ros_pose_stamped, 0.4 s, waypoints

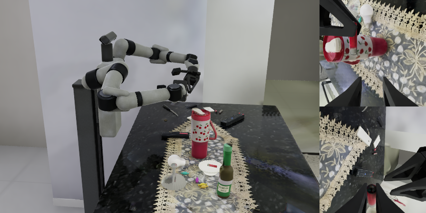R 382 -112 267, 8 87 -49, 4 49 87, 10. L 425 -44 269, -7 -76 -65, -31 64 -71, 24. Camera 438 -1755 800, -9 93 -34, 100 10 0
right_pose: {position: {x: 0.3819, y: -0.1124, z: 0.2665}, orientation: {x: 0.037, y: 0.864, z: 0.502, w: 0.026}}
right_gripper: {position: 0.0095}
left_pose: {position: {x: 0.4250, y: -0.0443, z: 0.2686}, orientation: {x: 0.128, y: -0.900, z: 0.406, w: 0.097}}
left_gripper: {position: 0.0237}

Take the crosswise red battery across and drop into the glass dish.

right_pose: {position: {x: 0.3729, y: -0.1870, z: 0.2474}, orientation: {x: 0.068, y: 0.897, z: 0.434, w: 0.039}}
right_gripper: {position: 0.0058}
left_pose: {position: {x: 0.4835, y: 0.0761, z: 0.2090}, orientation: {x: 0.277, y: -0.922, z: 0.271, w: 0.004}}
